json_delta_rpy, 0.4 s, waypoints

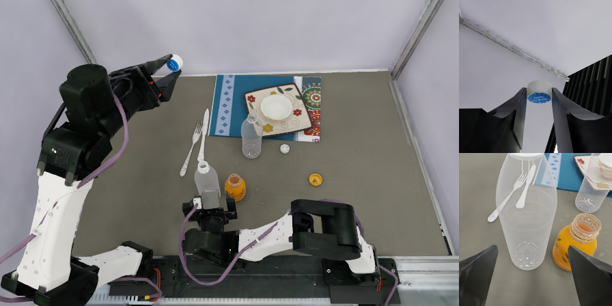R 189 107 109, 99 10 -9, 10 -99 3, 86. L 300 156 506, 91 -35 -23, 35 35 87, 29. Camera -162 10 959, 50 5 -86, 1 -100 -5

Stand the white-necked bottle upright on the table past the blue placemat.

{"right": {"position": {"x": 49.7, "y": 11.0, "z": -2.9}, "rotation": {"roll": 0.8, "pitch": -2.4, "yaw": 1.5}, "grip": 1.00}, "left": {"position": {"x": -1.8, "y": 1.4, "z": 0.7}, "rotation": {"roll": 0.3, "pitch": -0.3, "yaw": 0.2}, "grip": 0.21}}
